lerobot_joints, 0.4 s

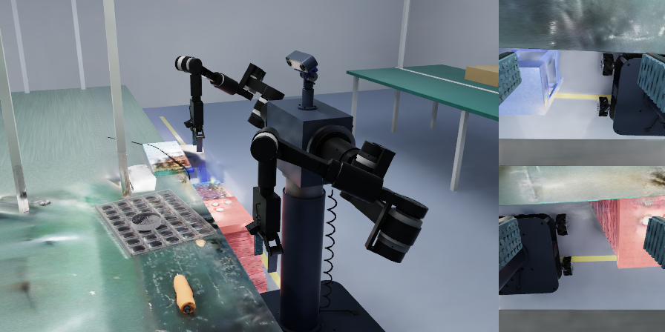R joints 31 3 -112 105 116 33, 336 -440 199, 2 2 -100, -7 -100 -2, 84. L joints -24 6 -110 79 -111 151, 372 441 153, 1 1 -100, 2 -100 -1, 84. Torso joints 54. Base. Camera 806 1544 862, -31 -89 -34, -94 33 0
{"right_j1.pos": 30.8, "right_j2.pos": 2.8, "right_j3.pos": -112.5, "right_j4.pos": 104.9, "right_j5.pos": 116.1, "right_j6.pos": 33.2, "right_grip.pos": 100, "left_j1.pos": -24.5, "left_j2.pos": 6.5, "left_j3.pos": -109.9, "left_j4.pos": 79.4, "left_j5.pos": -111.3, "left_j6.pos": 150.8, "left_grip.pos": 100, "t1.pos": 54.0, "forward.pos": 0.0, "left.pos": 0.0, "turn_left.pos": 0.0}

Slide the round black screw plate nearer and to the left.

{"right_j1.pos": 30.8, "right_j2.pos": 2.8, "right_j3.pos": -112.5, "right_j4.pos": 104.9, "right_j5.pos": 116.1, "right_j6.pos": 33.2, "right_grip.pos": 100, "left_j1.pos": -24.5, "left_j2.pos": 6.5, "left_j3.pos": -109.9, "left_j4.pos": 79.4, "left_j5.pos": -111.3, "left_j6.pos": 150.8, "left_grip.pos": 100, "t1.pos": 54.0, "forward.pos": 20.3, "left.pos": 4.4, "turn_left.pos": 0.0}
